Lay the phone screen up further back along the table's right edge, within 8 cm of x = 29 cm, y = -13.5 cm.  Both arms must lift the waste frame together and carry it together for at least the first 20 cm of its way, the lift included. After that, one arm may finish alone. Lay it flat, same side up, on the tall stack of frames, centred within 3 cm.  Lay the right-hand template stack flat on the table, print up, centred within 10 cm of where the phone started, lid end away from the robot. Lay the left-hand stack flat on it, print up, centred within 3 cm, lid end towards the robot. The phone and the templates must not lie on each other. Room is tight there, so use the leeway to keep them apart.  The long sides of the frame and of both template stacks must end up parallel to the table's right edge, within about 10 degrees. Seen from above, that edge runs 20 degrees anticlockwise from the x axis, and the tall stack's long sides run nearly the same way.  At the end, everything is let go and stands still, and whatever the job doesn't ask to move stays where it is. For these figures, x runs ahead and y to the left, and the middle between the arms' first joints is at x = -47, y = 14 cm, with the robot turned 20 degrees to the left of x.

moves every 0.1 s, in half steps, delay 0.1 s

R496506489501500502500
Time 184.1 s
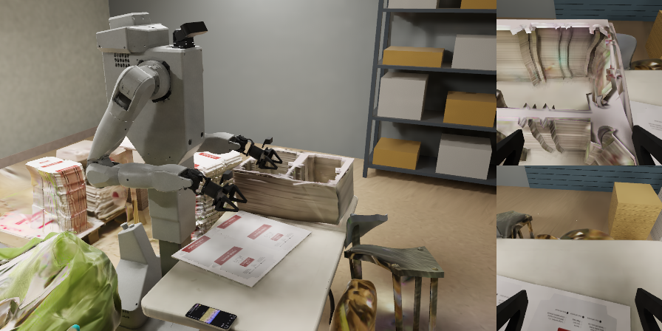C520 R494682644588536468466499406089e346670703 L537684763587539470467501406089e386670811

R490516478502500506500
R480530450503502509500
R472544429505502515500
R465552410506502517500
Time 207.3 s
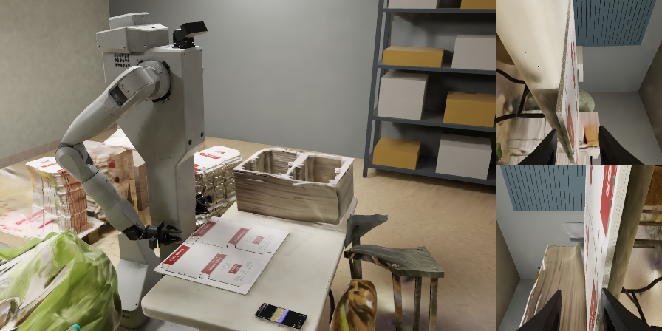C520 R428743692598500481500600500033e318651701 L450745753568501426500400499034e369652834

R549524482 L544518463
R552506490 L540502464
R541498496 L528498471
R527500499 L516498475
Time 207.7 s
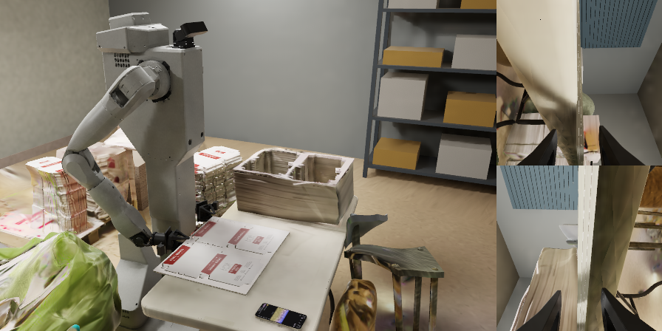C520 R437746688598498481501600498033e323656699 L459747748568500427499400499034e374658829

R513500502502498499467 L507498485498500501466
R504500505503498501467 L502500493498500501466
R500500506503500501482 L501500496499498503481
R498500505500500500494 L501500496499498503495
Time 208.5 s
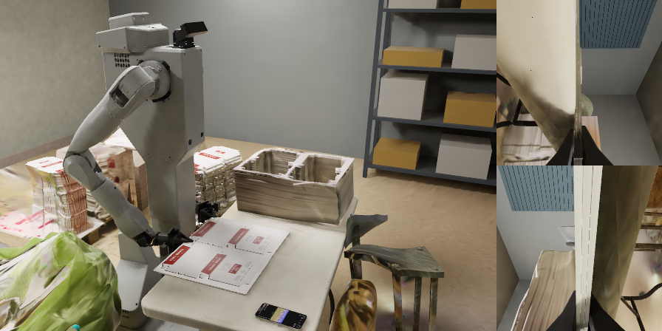C520 R439746688598499480500600500006e324657699 L460746746568499427499400500006e374659828

R498500537 L498502529
R498500548 L498500537
R498500554 L497500544e510490533
R496500555 L493502545e510490535
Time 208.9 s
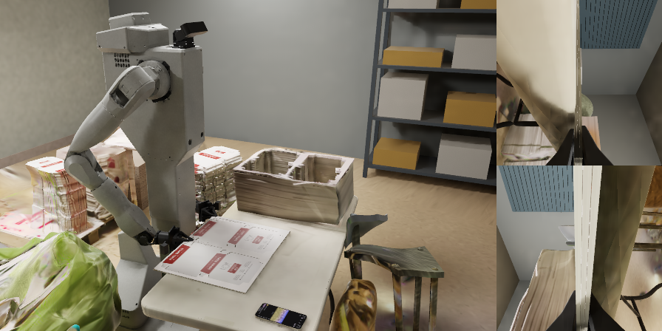C520 R439746692598499479501600499006e324657700 L460746750568500427500400500006e374658830

R497486546 L494488536499500498495
R498472537499496498494e485488493 L495472527
R500454523498496494494e477484483 L498454513496500495495
R509436512497496491494 L504438505495500493495
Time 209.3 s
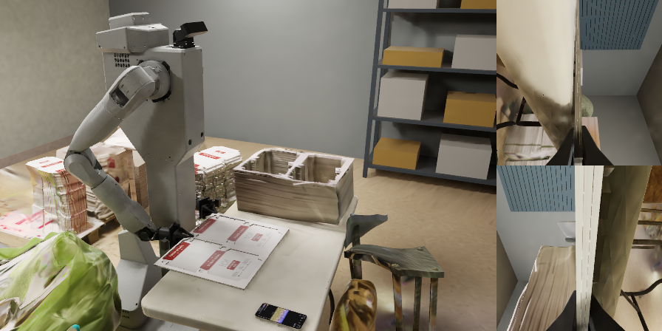C520 R439744698598501479499600500006e322655701 L460744756569500427500400500006e374655836

R518406502495496487494 L516408496494500489495
R523388500495496485494 L521388492495502487495
R525374497494496483494 L522374490493502486495e491460550
R523374498495498485494 L523374492493500486495e495460551
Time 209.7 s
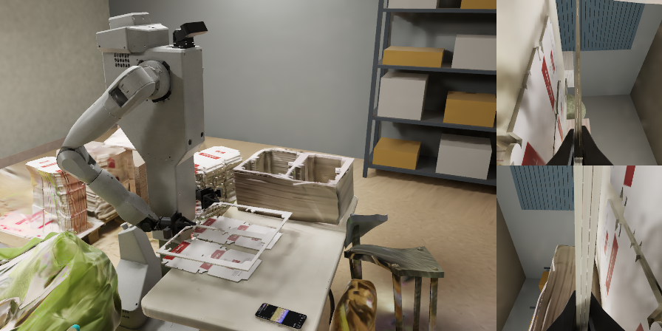C520 R443725696598493479507600498006e316649698 L465724754569493428493400502006e371649842

R522374501495498485494 L521376492495502485495
R521374499495498485494e471470451 L521374492495502485495
R521382499495496485494e478476440 L521382492495502487495
R519390499495496487494 L519390493495500487495
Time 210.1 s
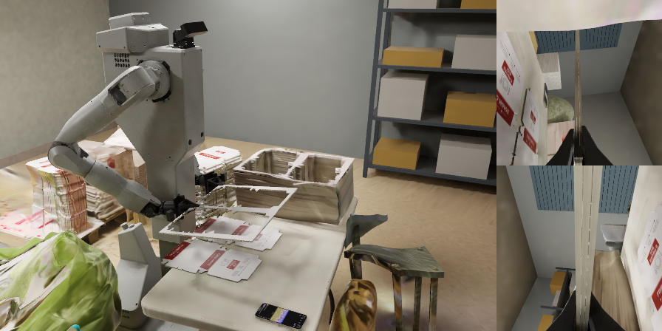C520 R448701695597484480515599495006e311644693 L470701753568486428485401505006e370642850

R515422499494496489494 L511422496497502491495e516478539
R506444504495498491494e497494456 L506448498495502493495e525486540
R502472506498498494494e501498461 L500476500
R501486502 L499488498
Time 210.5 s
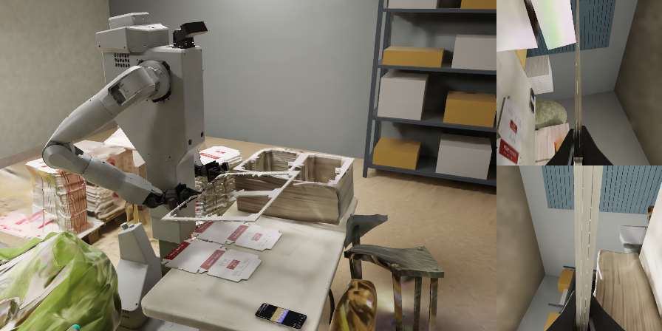C520 R449691695596481480518598493006e309642687 L471691753567483428482402507006e371639855

R503490503 L499490496
R501490502 L499490498
R501490502 L499490498
R501490502 L499492498
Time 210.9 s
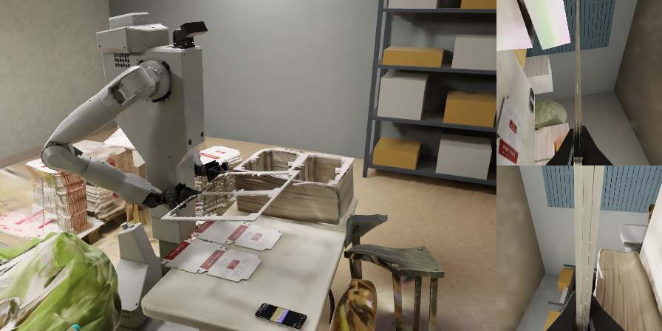C520 R450691694596480481519598493006e309642684 L471691753567482428481402507006e372639856

R501492502 L502494499
R501494502
R501496502
hold
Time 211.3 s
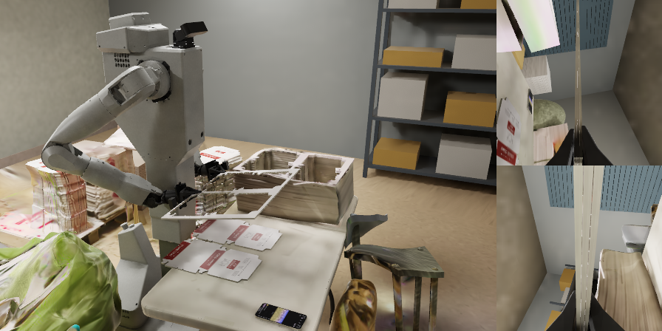C520 R450690694596479481520598493006e309642684 L471690753567481428481402507006e372639856

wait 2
L500500500500500500535
L500500500500500500535
L500504500503500501526
R501500496 L499510503503500501507
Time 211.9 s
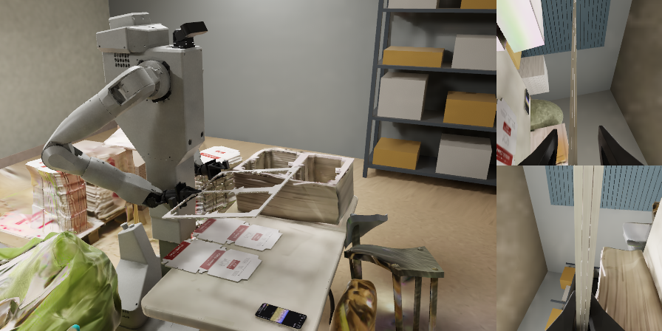C520 R450690696596479482520598493006e309642684 L471689752567480428480402508039e372639856

R501500496 L499508503
R501500496 L499504503
R501498496
L497502503
L491502505
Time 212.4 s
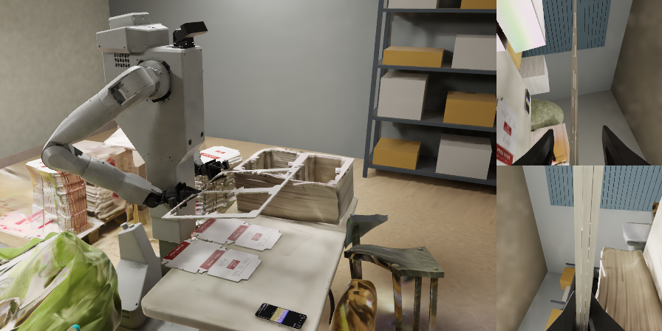C520 R450690695596479482520598493006e309642683 L472689752567480428480402508040e372639856

R510490498501498502494e508504452 L483506512
R518482498501494504494e513502429 L473508520e519480536
R545460494499484509494 L462522524e527476545
R562440490500478511494 L458530526503502503500
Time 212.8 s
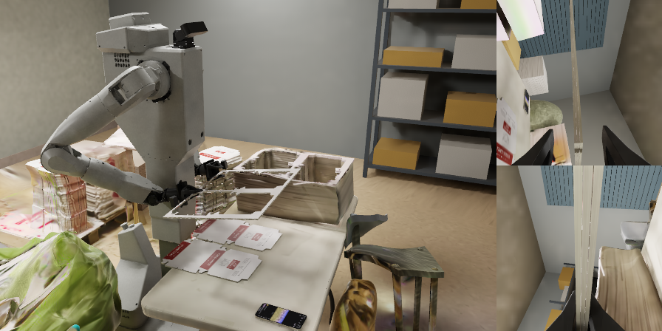C520 R453688695598485485515599495006e311642674 L467690754566479428479403509040e373637858

R577442506501470508494e544514393 L468550516505502507500
R583452523499462503494e564526389 L471562502503504509500e525510510
R589476529499458503494e577536402 L476570492503504509500e537522508
R589480529498458501494 L488566490505506507500
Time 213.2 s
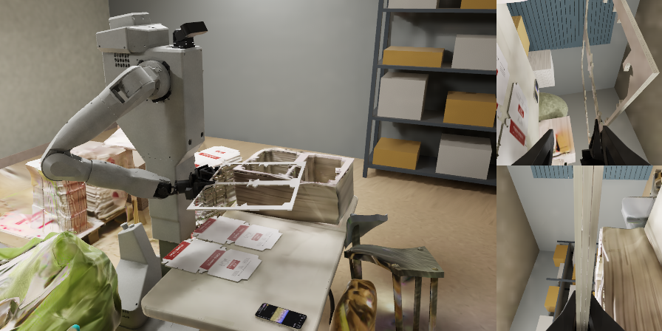C520 R468680698599491508510600499006e320646657 L458702754565486425486401507040e377637861

R589480529498458501494 L498564494504504505500
R586482531499458503494 L490564489503504508500
R557486517498474501494 L490540489502502506500e531518504
R557488517498474501494 L490540491502502506500e536520504
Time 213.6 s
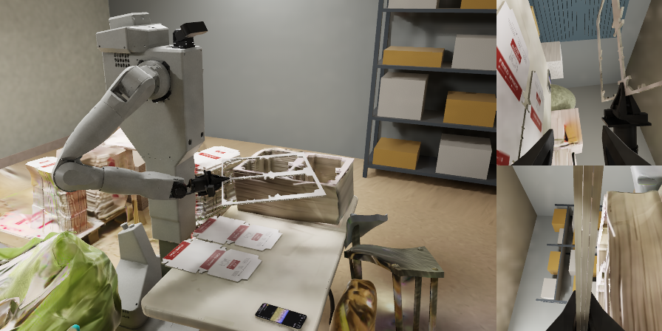C520 R482677704595492531509600500006e333652647 L456714753564491424491400504040e382642860

R539494513501482502494 L499524498
R548494521499476503494e552528490 L504542501503502501500
R538490512500484500494e537522497 L497530497e524514502
R549492518501478502494 L490542491502504506500e528520496
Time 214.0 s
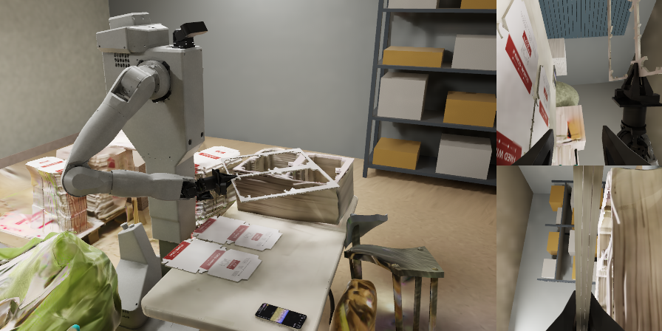C520 R490677707589494546506600500006e343656643 L455720752562493422493400503040e386644860

R540488511502486499494 L496526495
R550490520500478500494 L501538497503502503500
R542488515500484500494 L499528498
R550494531499476503494 L491538493501502504500e518518491
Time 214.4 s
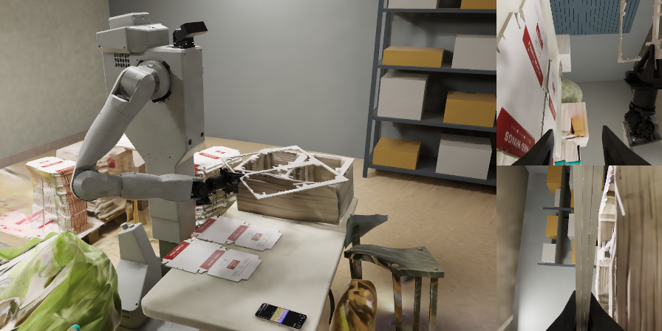C520 R497676711582496557505600500006e352660641 L454727751561496421495400501040e389647859

R540492528502482499494 L494524494e521512499
R552494537501478502494e567534516 L497532492501504504500
R543492529503484501494e553528517 L507524502
R552494543503480501494 L502526499
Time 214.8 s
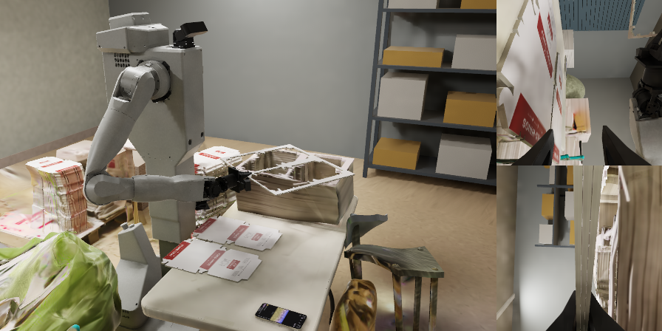C520 R505677717573498568503600500006e364665642 L452732749559498419497400501040e391650857

R540490534504484499494 L497514497
R552494545500478500494 L493518492499500504500
R543492536502482499494 L496514495
R553494547500478500494 L499512496e513506500
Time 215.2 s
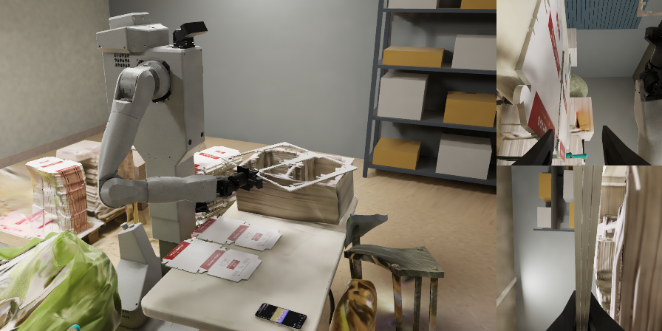C520 R513678724564499577503600499006e377669644 L451735749559499419499400501040e392651856

R541488536502482499494 L502506499e514504503
R558490549503476501494e593518528 L504506499
R573490565503468501494e624514531 L503506501
R588494583501462502494 L501504502
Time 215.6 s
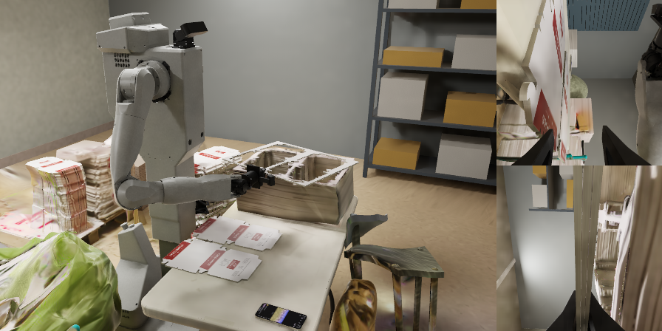C520 R522679733550500587502600499006e393671647 L451736748559499420500400501040e393652856

R592484588503460501494e674488528
R596482589503456501494e687474528
R587488577503462501494e673464520
R580496569499466503494e661458520
